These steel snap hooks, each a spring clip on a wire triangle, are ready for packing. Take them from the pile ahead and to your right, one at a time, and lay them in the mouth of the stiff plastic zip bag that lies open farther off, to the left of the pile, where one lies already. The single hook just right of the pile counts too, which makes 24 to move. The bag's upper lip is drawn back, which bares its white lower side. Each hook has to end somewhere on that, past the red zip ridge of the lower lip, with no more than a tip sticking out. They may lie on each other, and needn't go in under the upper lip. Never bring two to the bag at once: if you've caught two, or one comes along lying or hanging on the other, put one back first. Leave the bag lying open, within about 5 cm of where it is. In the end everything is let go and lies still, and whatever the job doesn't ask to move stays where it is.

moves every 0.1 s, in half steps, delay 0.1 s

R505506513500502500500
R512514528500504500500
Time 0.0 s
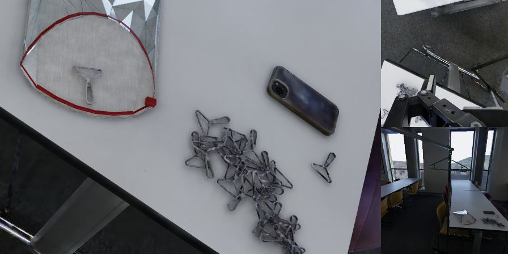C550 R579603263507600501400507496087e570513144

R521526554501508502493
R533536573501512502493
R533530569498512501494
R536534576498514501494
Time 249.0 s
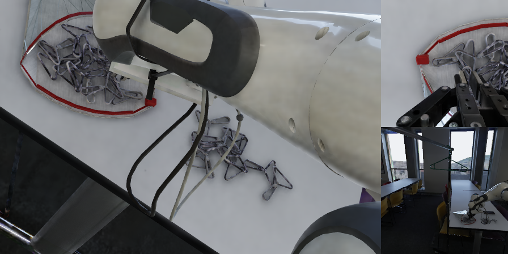C550 R559668371499599510400498510012e564547260

R503508501496494499510
R503506501495494498500
R502492499
R501478497
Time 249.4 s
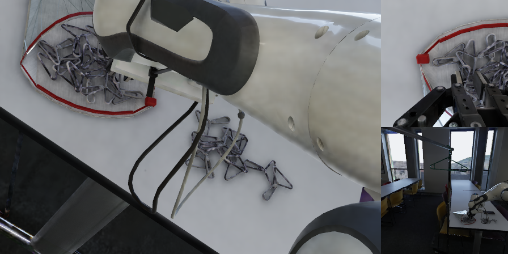C550 R559668371499600509400498508022e564547260

R503460473497500499500
R506444447
R528442424497508499500
R548444408496516499500
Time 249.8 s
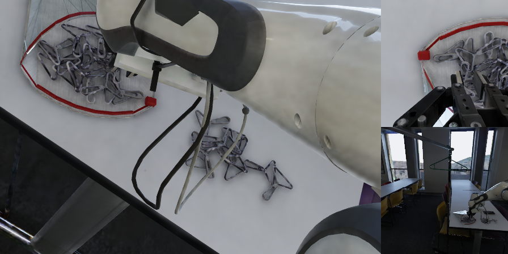C550 R559665370499600509400499508022e564545259

R562452401496522501500
R576464409497528503500
R581474418498530505500
R584480427499530504500
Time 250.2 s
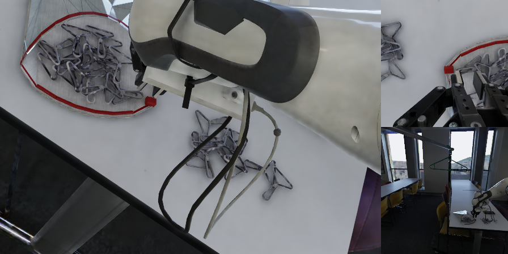C550 R569659361501600506401500515022e566536254

R559486445499524504500
R558488454501524504500
R561490461501526504500
R574490463501528504500
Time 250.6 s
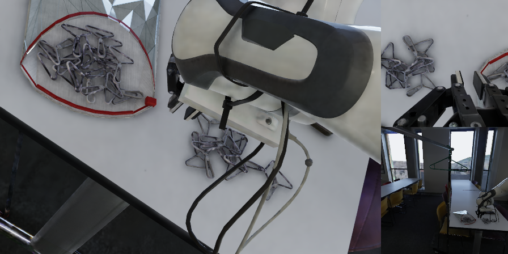C550 R581658354501600504403500525022e570532251

R557490469501524504500
R562490471501524504509
R567490474501526504509
R577492472499528504507
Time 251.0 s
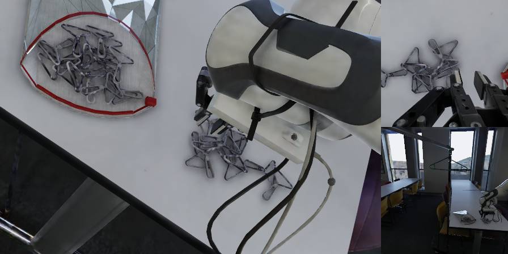C550 R592659352501600503406500534028e573532250

R557492475499524504500
R561494476499524504500
R564494477498526505500
R574496476498530505500
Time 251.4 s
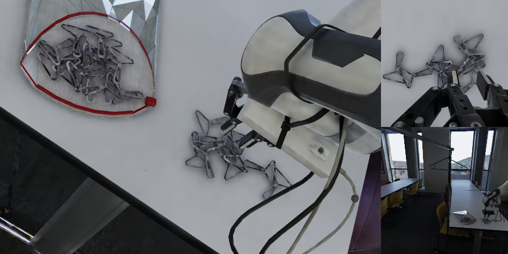C550 R604658349501600503409500543031e577531250

R557496482497524503500
R563498486497524503500
R564500490497526503500
R569504490498528505500
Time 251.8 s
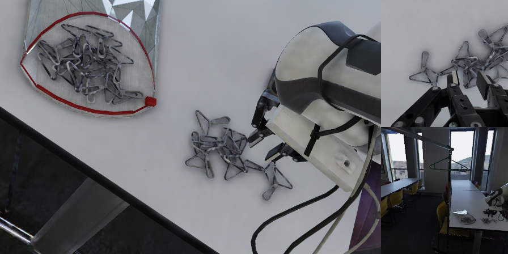C550 R615658346501600502414500551031e580532249

R557506494499524504500
R552508496499520504500
R542506498499518503500
R536506500497518503500
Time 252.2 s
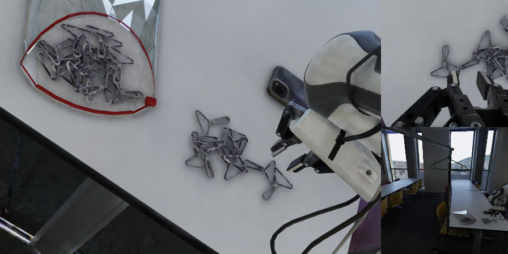C550 R625658344501600501419500558031e583533249

R530504500499518503500
R524504502499516504500
R515504501499514504500
R513504502499512504500
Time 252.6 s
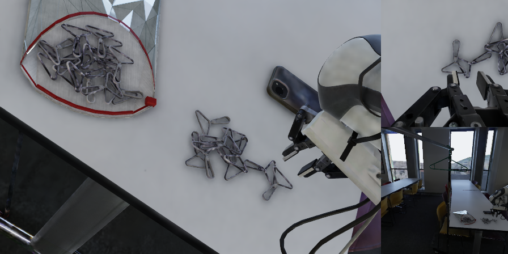C550 R630658344501600500422501562031e585534250

R513504502499512503500
R515502501499512503500
R517502500499512503500
R515502501499512504500
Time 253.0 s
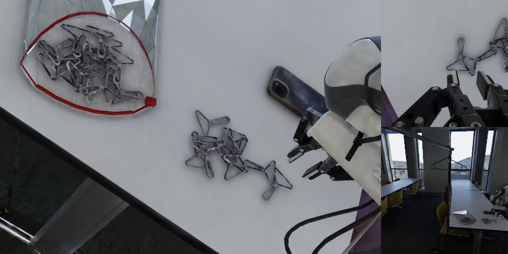C550 R632658343501600500423501564031e586535250

R509504501501510504500
R503504501501510504500
R499504503501508504500
R497502503501508504500
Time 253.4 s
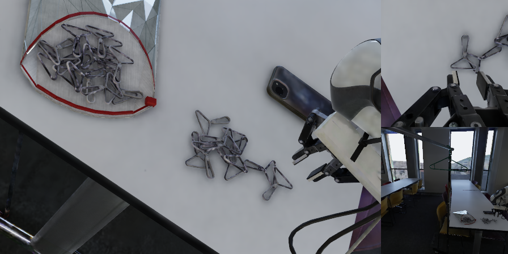C550 R634658343501600500424501565031e586535250

R497502503501508502500
R499502503501506502500
hold
hold
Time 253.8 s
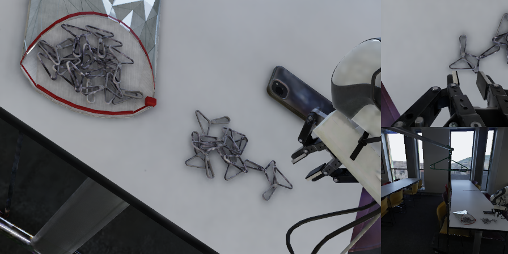C550 R634659343500600500426500567031e587536250

hold
hold
hold
hold
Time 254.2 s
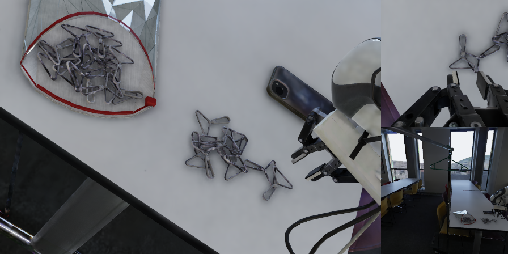C550 R634659343500600500426500568031e586536251

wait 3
R493506492
R486512486
R476522475
R468530465
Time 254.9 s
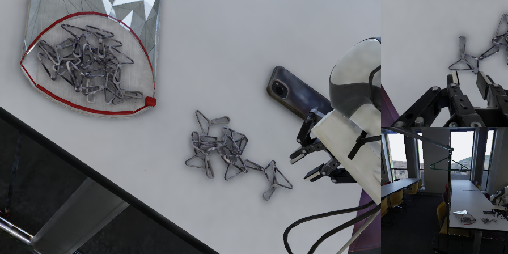C550 R633660343499600499426500567031e586536251

R468538463
R471540466
R477534470
R484528480
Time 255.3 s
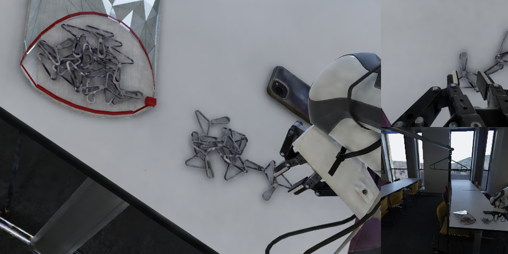C550 R629666339499600498426501567031e585536251

R489524487
R491522493
R492520496
R493522498
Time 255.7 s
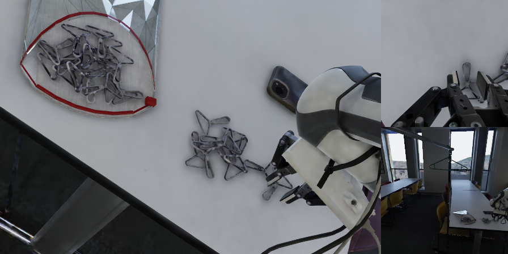C550 R628669337499600498426501568031e585536251

R494522500
R494518500
R492514503
R492510503
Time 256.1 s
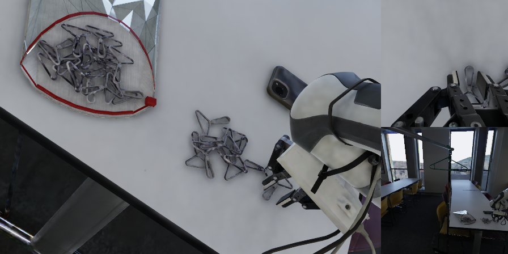C550 R628672336500600498426501568031e585538252

R493508505
R493506505
R493504505
R493504505
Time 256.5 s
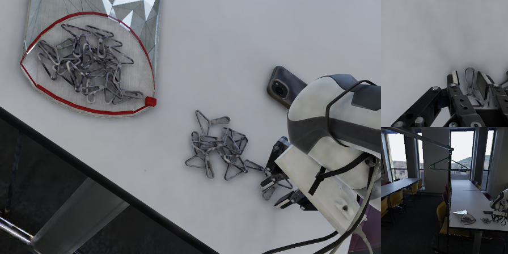C550 R628673336500600498427501568031e585538253

R493504505
R494504500
R495502498
hold
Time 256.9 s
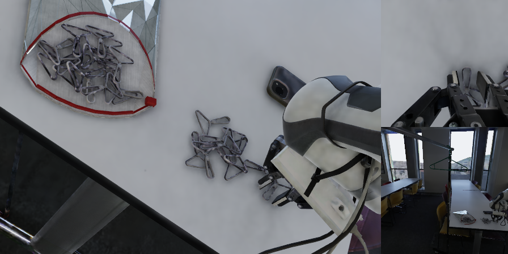C550 R627673337500600500426500567031e585538253

R501496497
R501496497
R501496496
R499496496
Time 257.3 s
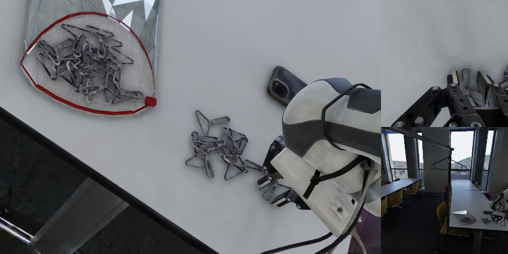C550 R627674337500600500426500568031e585538253

R499496496
R499496496
R499496496
R499496496
R499496498
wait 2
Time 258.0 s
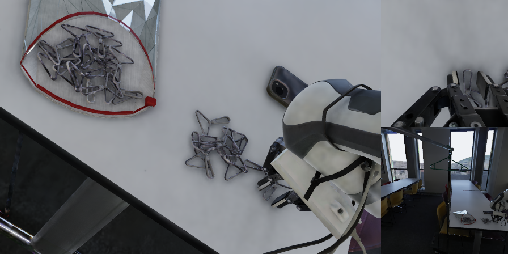C550 R627674336500600500427500568031e585538252

hold
R500500500500498500469
R500500500498498501469
R500500500498500501473
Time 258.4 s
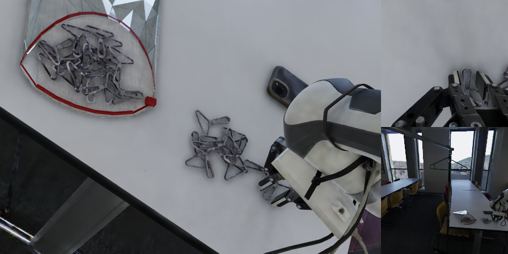C550 R627673336500600500426500567023e585538252

R500500500498500501483
R500500500498500501488
R500500500498500501488
R500500500498500501488
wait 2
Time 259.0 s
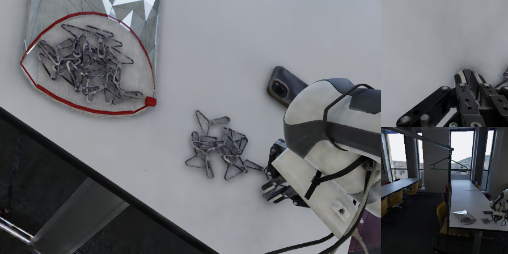C550 R627673336500600500426500567012e585538252

hold
hold
R503492503
R503484503
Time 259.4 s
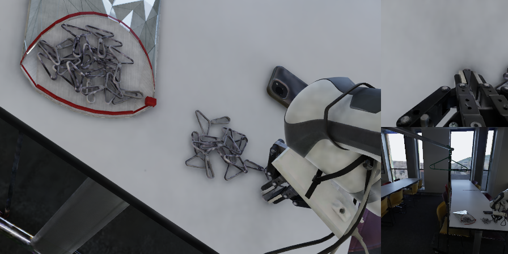C550 R627673336499600499426500567012e585537252

R503468503
R503454501
R492436507
R483424512
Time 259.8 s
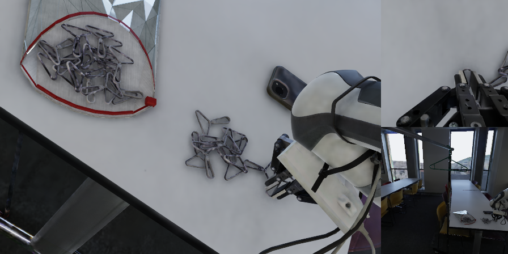C550 R627669337498600500426499567012e585536251

R465426527
R449434542
R452454538
R464474530498504494490
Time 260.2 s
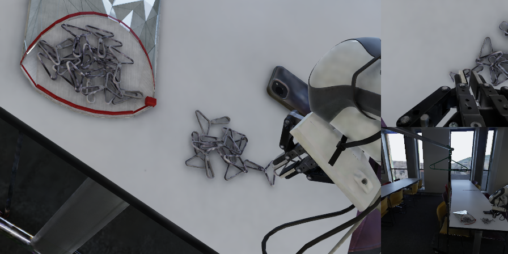C550 R622658341497600500425498566012e583532249

R479488518498504494490
R491494512498504494490
R495496510498506494490
R496494512498506494490
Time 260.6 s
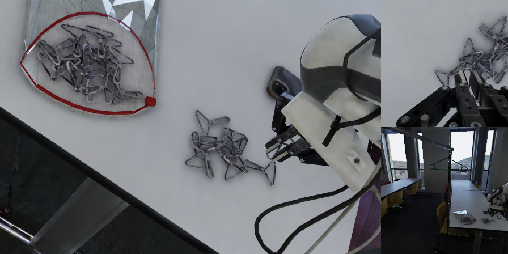C550 R617655345497600500424498565012e580531249

R492494513498506494490
R495496510498504494490
R498500507500504494490
R501502504501504496490
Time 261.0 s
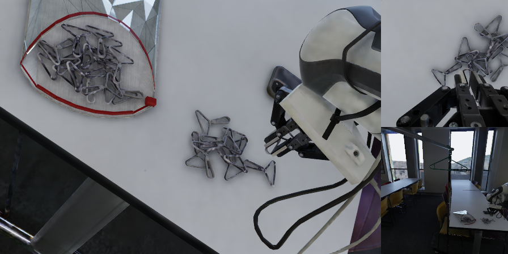C550 R616654346498600500424498566012e580531249

R503504503499506496490
R503504503499506496490
R503504503499506496490
R503504503501504496490
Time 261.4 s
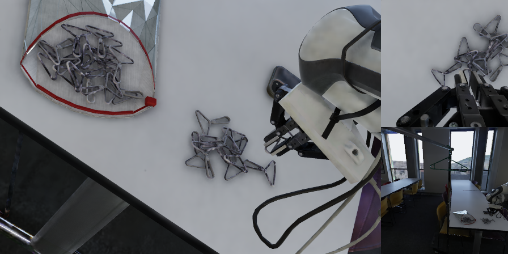C550 R616654346498600500425498566012e580531249

R503504503
R503504503
R503504503
R503504503
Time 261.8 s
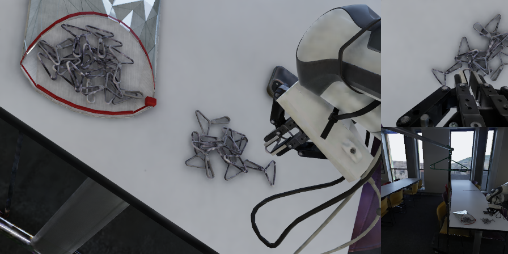C550 R616654346499600500426499567012e579531249

R503504503
R503504503
R503504501
R501504502
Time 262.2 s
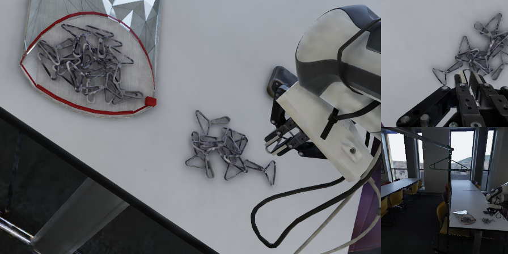C550 R616654346499600500426500567012e579531249

hold
hold
hold
hold
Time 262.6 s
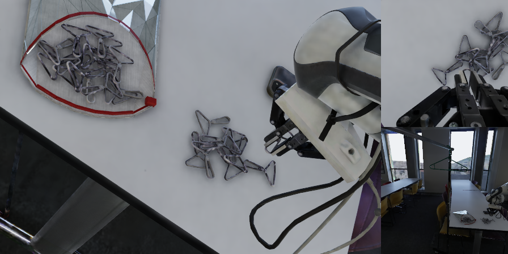C550 R616654347500600500426500567012e579532249

hold
R485500501500502500490
R471500502500506500490
R443502506500512500490
R421502505502518499490
R407502506503522501490
R401502502503522501490
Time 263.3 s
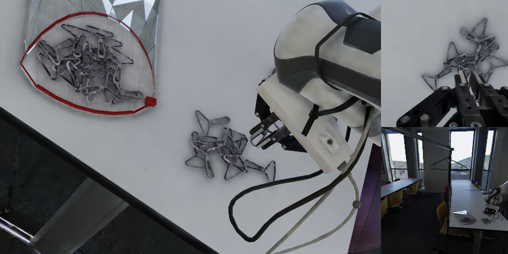C550 R608655349500600501430499571012e576532250

R410498498503522501490
R411494496503524501490
R413490495503524503490
R413488493503524503490
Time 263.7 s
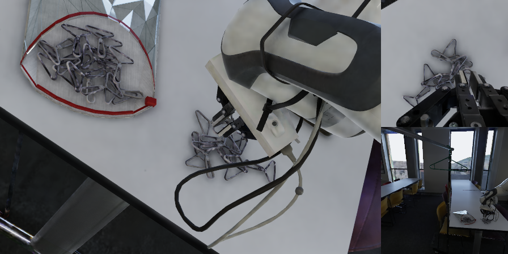C550 R594657351501600502438499578012e570532250

R409488494504526505490
R406488493504526505490
R409490494504526505490
R407490495504526505490
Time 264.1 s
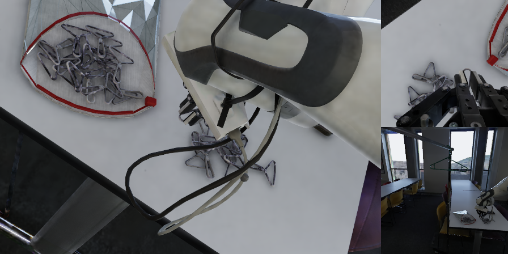C550 R580658353501600504446497584012e564531250

R406492498504526505490
R408492499505526507490
R408494503505526507490
R410498509505526507490
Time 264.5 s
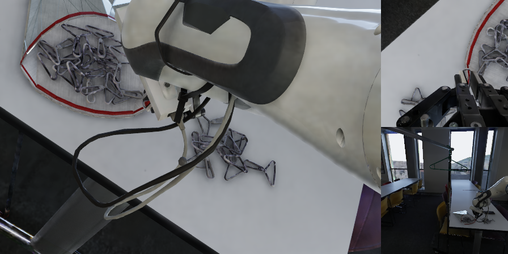C550 R565658354501600506456495590012e558531250

R413502512502526506490
R417514523502524506490
R419524535502522506490
R433530539502518506490
